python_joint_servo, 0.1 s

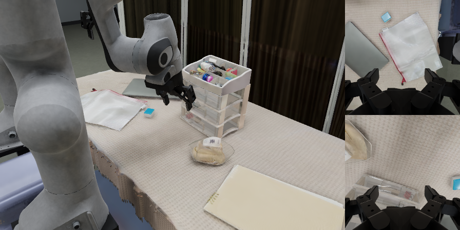R joints -16 -3 35 -158 -5 172 139, 435 -102 126, 28 5 -96, -34 94 -5, 85. L joints 1 -41 0 -152 0 114 45, 341 253 319, 4 0 -100, -100 -1 -4, 85. Camera -93 -754 573, 53 68 -50, 79 -61 0
right.servo_j([-0.279, -0.056, 0.613, -2.757, -0.086, 2.999, 2.426])
right.gripper.move(0.085)
left.servo_j([0.010, -0.711, 0.000, -2.657, 0.000, 1.982, 0.785])
left.gripper.move(0.085)

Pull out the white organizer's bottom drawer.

right.servo_j([-0.165, 0.077, 0.442, -2.673, -0.504, 3.027, 2.907])
